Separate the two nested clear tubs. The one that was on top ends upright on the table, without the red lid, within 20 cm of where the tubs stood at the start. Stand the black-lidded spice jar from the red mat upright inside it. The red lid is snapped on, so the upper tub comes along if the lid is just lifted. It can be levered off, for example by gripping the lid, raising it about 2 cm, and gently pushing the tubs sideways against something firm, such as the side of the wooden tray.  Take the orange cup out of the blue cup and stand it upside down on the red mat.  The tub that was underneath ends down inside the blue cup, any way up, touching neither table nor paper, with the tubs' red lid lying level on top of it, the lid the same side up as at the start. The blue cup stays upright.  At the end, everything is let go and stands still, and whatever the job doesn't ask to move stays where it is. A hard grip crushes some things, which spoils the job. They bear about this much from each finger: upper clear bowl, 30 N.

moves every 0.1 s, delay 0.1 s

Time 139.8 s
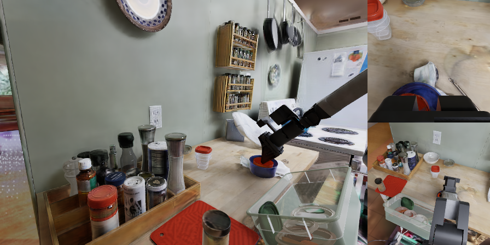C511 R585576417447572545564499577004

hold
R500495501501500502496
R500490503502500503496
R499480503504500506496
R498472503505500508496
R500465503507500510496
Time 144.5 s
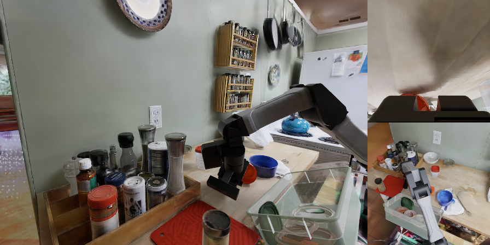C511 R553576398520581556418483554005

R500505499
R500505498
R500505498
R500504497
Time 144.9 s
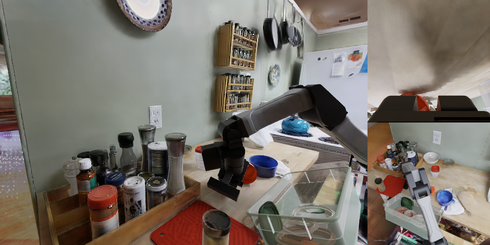C511 R553576399520580557417483553005

R500504497
R500504497
R500504498
R500503498
R500503498499500500518
R500503498499500500518
R500503499499500500517
R500496501
R500490502
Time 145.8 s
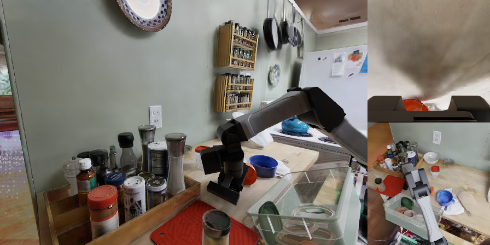C511 R553580398521582554417486554023

R500489502
R500489503
R499489503
R497489500
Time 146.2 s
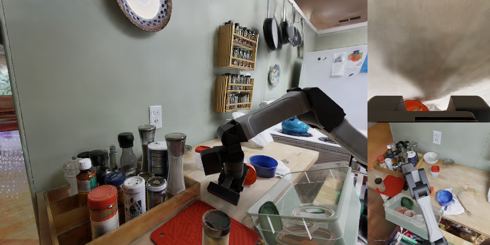C511 R553581398522582553417487554022

R496490497
R493489492500500503500
R489488487499500504500
R484479482496499507500
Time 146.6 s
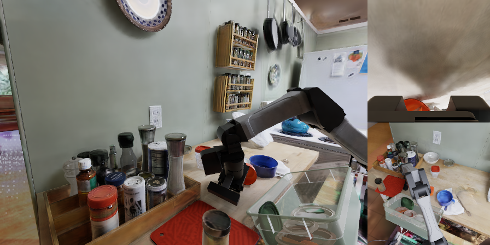C511 R553579397522581554417486554022

R483474478492499509500
R488470480487498509500
R492463484482498510500
R496457487479502512500
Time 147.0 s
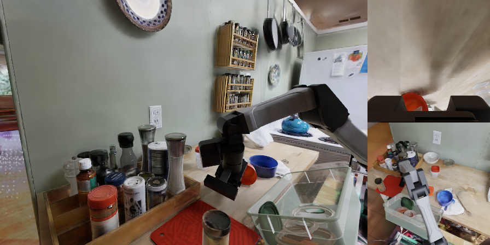C511 R549575393516584551417483554022

R499457487478506514500
R506465492480518515508
R513474494483529514508
R519483493487542514513
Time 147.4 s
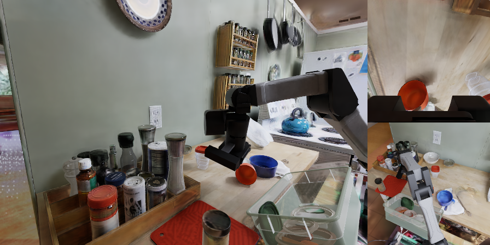C511 R549562390505594533425482563028

R522489491491551515507
R522490489493557515512
R521490488495561516507
R519492488496563515512
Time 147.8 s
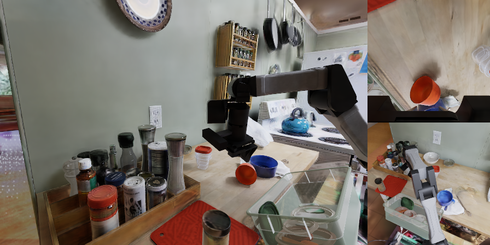C511 R554559389505597524464479591042

R517496487496564513507
R511498487496565513513
R507498487496565513508
R503498489497565513520
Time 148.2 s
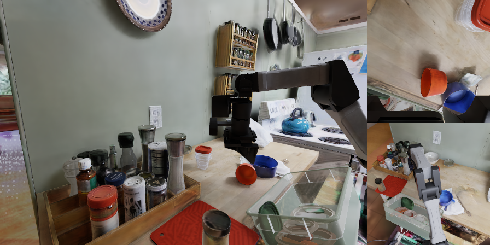C511 R559558387506598520517479596054

R499498490498565513514
R495498493498566513509
R492499495498566513500
R489499498498566513500
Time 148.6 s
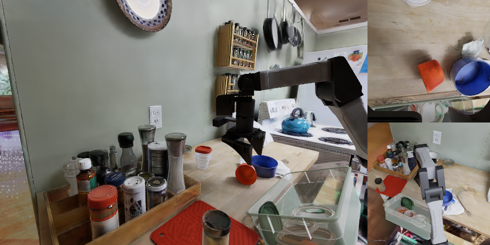C511 R562559385509598515577483562075

R487499501499566512500
R485500504499566512500
R485501507499565511500
R486503509499559509500
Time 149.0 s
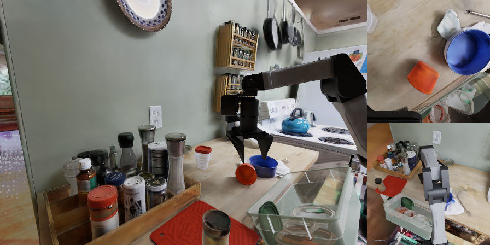C511 R561560386509599511599490505075

R486502510499554508500
R487501509499542507500
R490500506499532506500
R492497504499520505500
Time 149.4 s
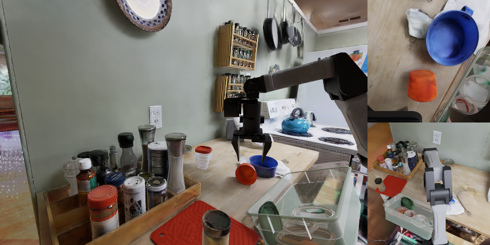C511 R559562389510599508591495458075

R493495502499512505500
R494495502500507504500
R495495502499504504500
R497495501499503503500
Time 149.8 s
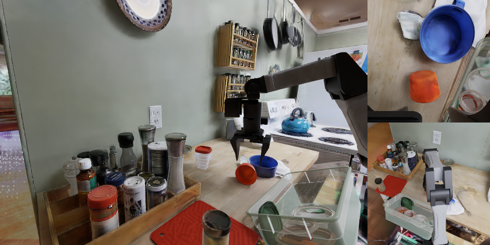C511 R558563389509599508585497448075

R497496501499503503500
R498496501
R499497500
hold
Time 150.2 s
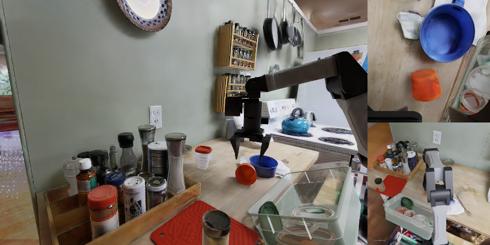C511 R558562389507600507584498446075

hold
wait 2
R501501503499499500500
R502502505497498502500
R504505510493496504500
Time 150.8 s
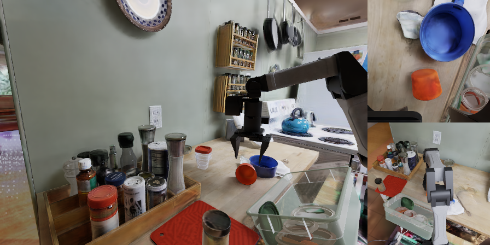C511 R557561389506600506584499445075

R505508513489494506500
R504511515485491509500
R503513516482489512500
R501516511483488512500
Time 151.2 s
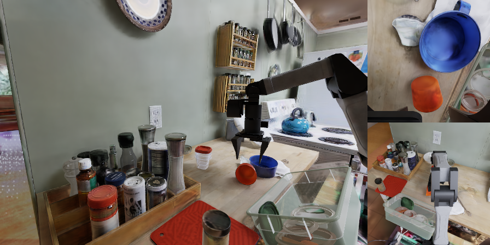C511 R560564395501600495584496446075

R499519506484487511500
R496525498488488508500
R495531493490490505500
R496535490493493502500
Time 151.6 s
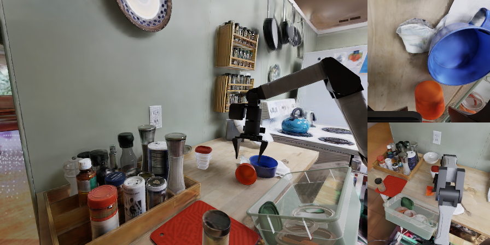C511 R561567399490598482588500452075

R496534491495495500500
R496529493498496500500
R495525495499497500500
R497521495499497499500
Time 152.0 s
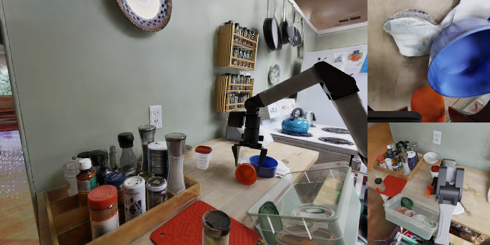C511 R561574398489597478589500454075

R497518496498497499500
R498517495498497498500
R500516494498497497500
R501515494498497497500
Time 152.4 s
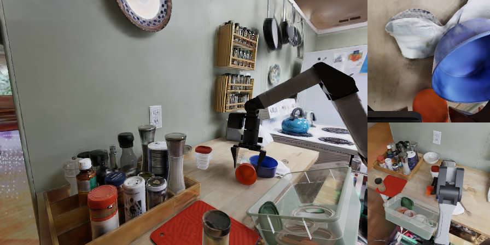C511 R560575398487597479589502454075

R502514494498497497500
R502514494498497497500
R502513494498497497500
R501508495499498498493
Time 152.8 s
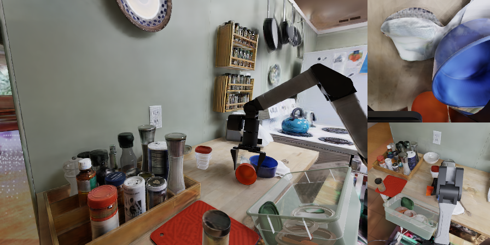C511 R560577397489597477589500455075

R500502498499499499493
R501501500500500500487
R501501501500500500489
R501500501500500500491
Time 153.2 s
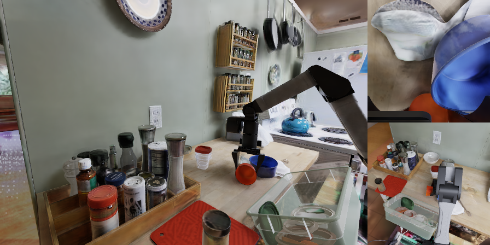C511 R560579396490597476590499456066

R501500501500500499492
R501500501500500499493
R501500501500501499493
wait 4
R500495501501500501490
R498490501502500502490
R497481502503500505490
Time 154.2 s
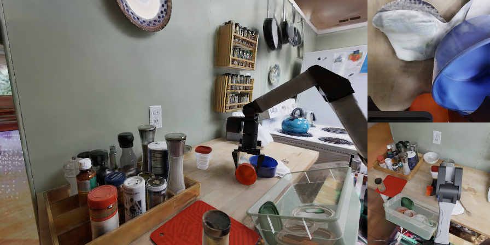C511 R560579396490597476590499457064

R495472503505500508490
R493463504507500510490
R492456504508499512490
R488454500512494511490
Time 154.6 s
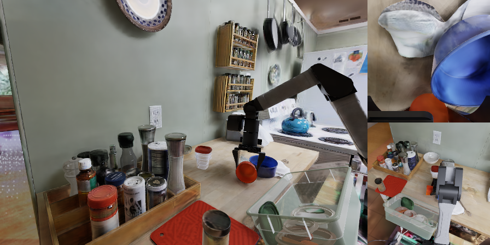C511 R560575397488597478590502457064

R485456495515489508490
R479463485521480504490
R473466479526473502490
R471474475531467500490
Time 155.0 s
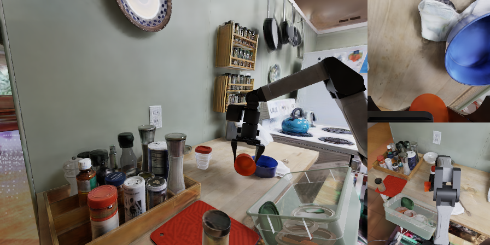C511 R556568395486598487593509465064

R473484475534464498490
R475493477537463499490
R477495478538463500490
R473489481539463507490
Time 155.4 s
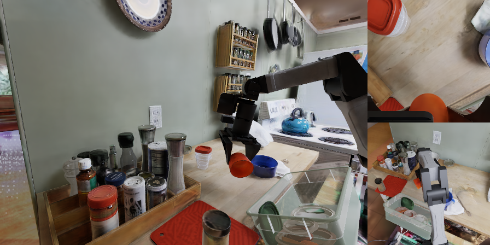C511 R546563380486598514598513512064

R464481483538462514490
R458479483537462521490
R459477482535462524490
R456472479532461529490
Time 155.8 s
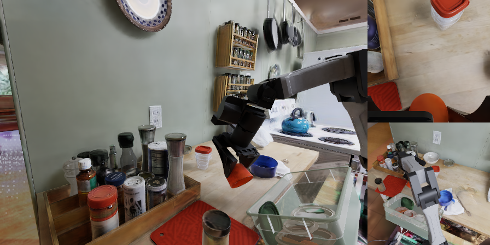C511 R540565371473590535586506550064

R449466477528460534490
R444464473524460539490
R442463470521459541490
R441460466517458545490
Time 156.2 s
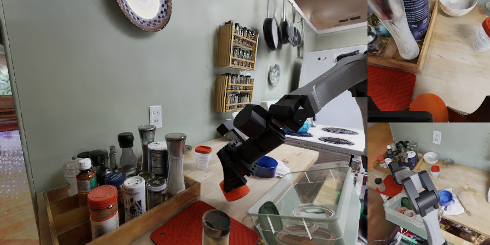C511 R534570363444573538556500583064

R441456462513457547490
R444453460507458547490
R448455459504460546490
R459468465502467537490
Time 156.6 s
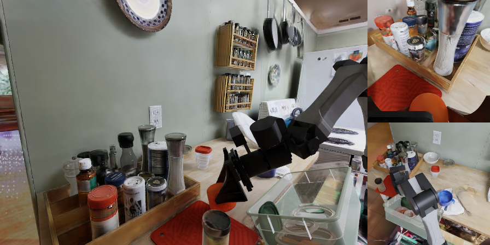C511 R521570352411544512514501599064

R472480473501473528490
R484488484501482519490
R490491491500489513490
R495495495500493508490
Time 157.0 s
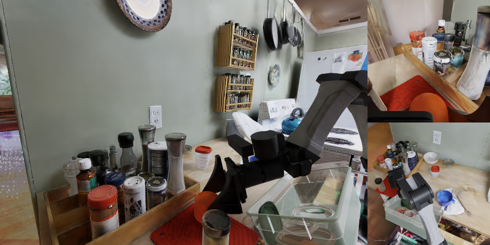C511 R514572345404526490490500599064

R497500497500496505490
R498502499500498503490
R498502501500499503490
R498498501500499503490
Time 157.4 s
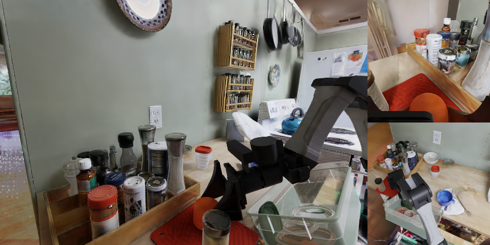C511 R513575344404525487486500599064

R499498501
R500498502
R500498502
R500498502
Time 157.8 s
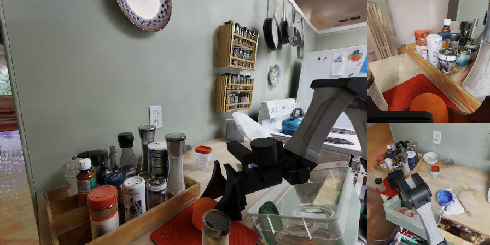C511 R513575344404524486486500599064

R500498502
R500498502
R500498501
R500498501
hold
R500498501
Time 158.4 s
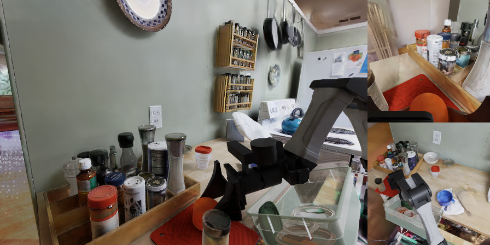C511 R513575344404523486485500599064

R499498501
hold
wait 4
R499499500500500500514
R499499500500500500512
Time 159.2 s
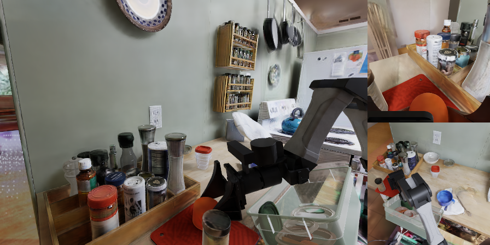C511 R513575344404523486485500599064

R499499500500500500510
hold
hold
hold
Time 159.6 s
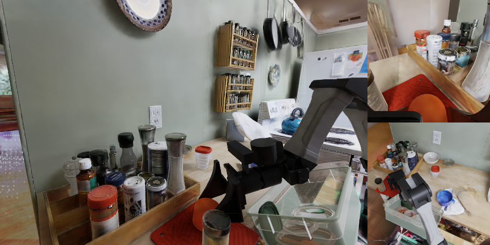C511 R513575344404523486485500599075

hold
R501491500500500502500
R502483500
R506472501500500504500
R511461501499500505500
R518453502500500503500
R522450503500500501500
R525461506501500493500
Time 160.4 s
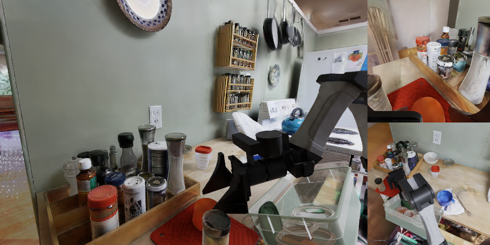C511 R516567345403520486485500599075

R528475509502501485500
R527493522503504477500
R524504533504506472500
R516504552502510473500
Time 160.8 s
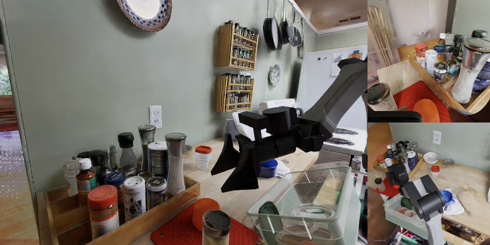C511 R521557347404526487486500599075

R513500564501513477500
R511497574500516480500
R508494577500517483500
R505491577499517484500
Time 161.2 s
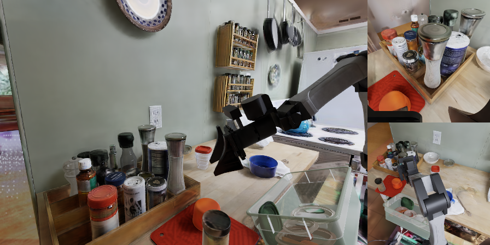C511 R522557371412548504504500600075

R502493577498517485500
R504503577497517483500
R507511577495517481500
R509518569494516481500
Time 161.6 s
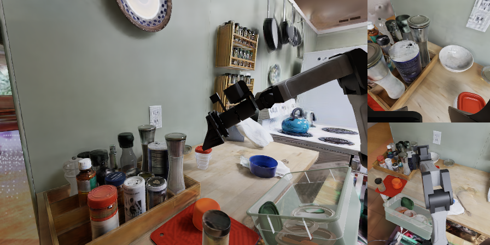C511 R519550399419555520524500597075

R509520561494515482500
R510522543494511485500
R510522529494509487500
R510519512495505490500
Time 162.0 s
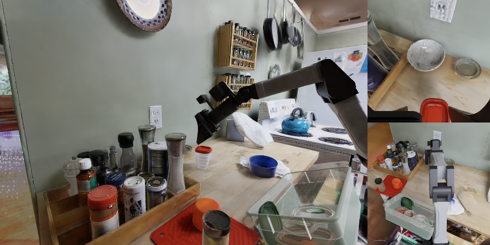C511 R519554421430565530538499592075

R508514503496503492500
R506508497497502495500
R503503497498502497500
R501500498
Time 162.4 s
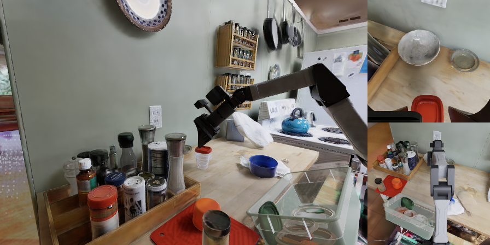C511 R521559424436571529540499591075

R501499498
R500499498
R501500498
R500500498
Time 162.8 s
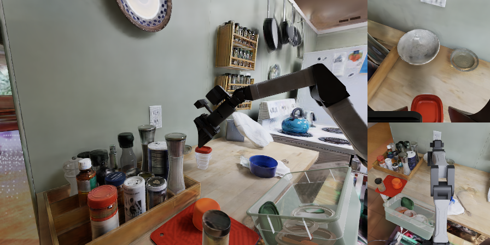C511 R521558424436571530541499591075

R500501498
R500502498
hold
hold
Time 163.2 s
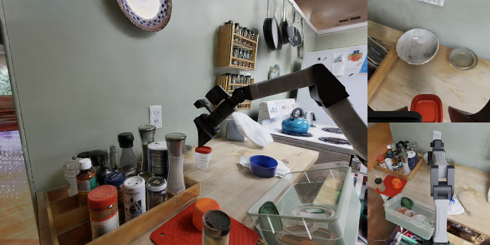C511 R521558424437572530543499590075

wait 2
R499501498
R499503496500499500500
R499504495
R499505494499498499500
R499505494
R499505495
R499504495
R499503495
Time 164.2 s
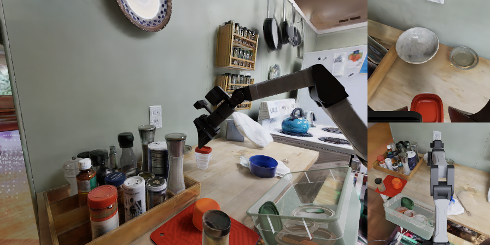C511 R521559424438572530543499590075

R499502496
R500501497
R500502499
R501501499
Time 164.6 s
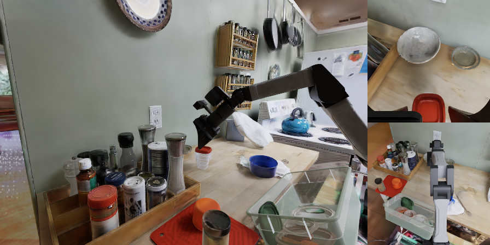C511 R521559423438573529542500591075

R501501500
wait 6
R501503501
R502504502
R502509503500501498500
R502513503
R502516502499500497500
R502518502499500497500
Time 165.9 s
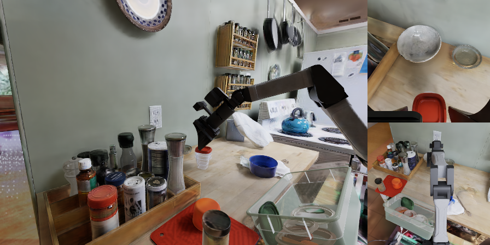C511 R521561423438573528542500591075

R501515502
R501511501500500498500
R500506501
R500503501
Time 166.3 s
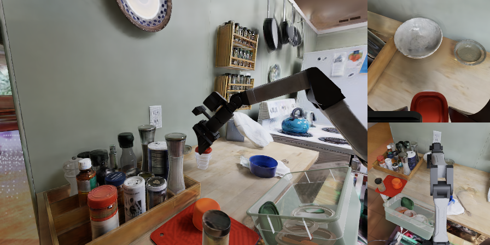C511 R521565422440575527542500591075

R500502502
R500502503
R500502503
R500502502
R500501502500501500492
R500501501500500500492
R500501501500500500489
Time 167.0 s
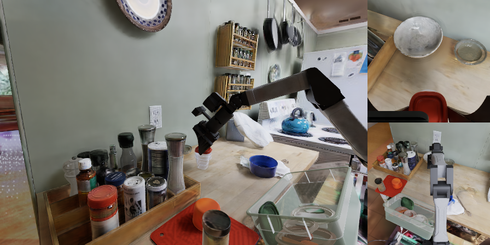C511 R522566422441576527541500591068

R500501501500500500490
R500500501500500500492
R500500501500500500492
R500500501500500500492
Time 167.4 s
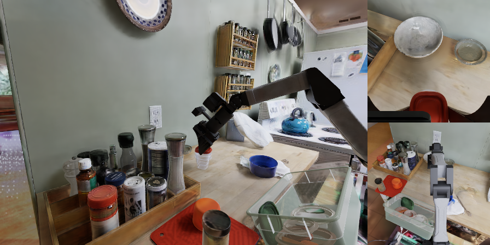C511 R522566422441576527541500591066

R500501501500500500492
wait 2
R499495501501500501490
R499490501501501502490
R499481501502500504490
R499472501502500506490
R499459500503500508490
R500446500504500511490
R501431500506500513490
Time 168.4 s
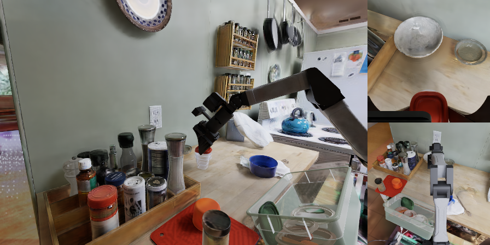C511 R522566422440576527541500591066

R500418500507500516490
R501418493507499516490
R503427484506498515490
R507450470504495510490
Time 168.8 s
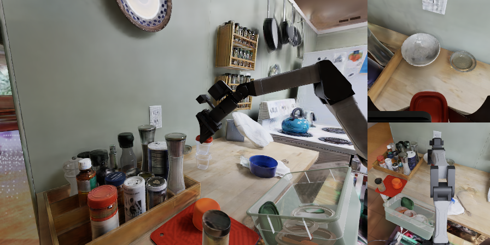C511 R522551422434569530541500591066

R510471459502492506490
R511498448500489501490
R511516444499488499490
R509522453500490499490
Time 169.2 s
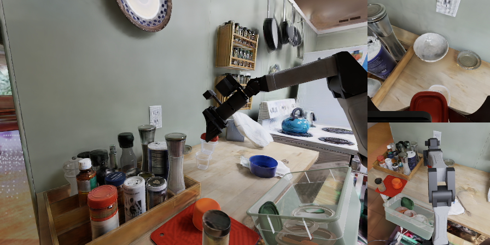C511 R527551411433569525534499594066

R505520462500492501490
R499511477501495504490
R494505487501497506490
R490500495501498506490
